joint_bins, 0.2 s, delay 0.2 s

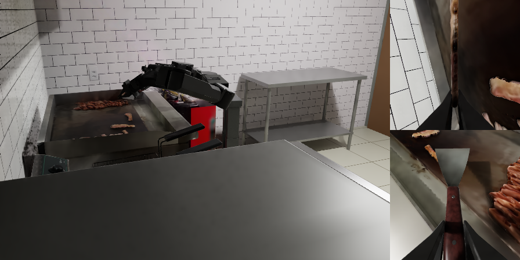R joints -93 75 82 -105 -99 27 51, 529 -264 481, 43 66 -62, 84 -54 1, 24. L joints 119 -39 -109 100 45 -22 -43, 658 120 523, 79 -25 -56, -54 15 -83, 7. Torso joints 100. Base. Camera 513 1984 995, -13 -93 -34, -99 14 0

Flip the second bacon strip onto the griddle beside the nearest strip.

128 130 128 130 126 129 129 0 130 130 128 126 130 125 128 1 128 128 128 128
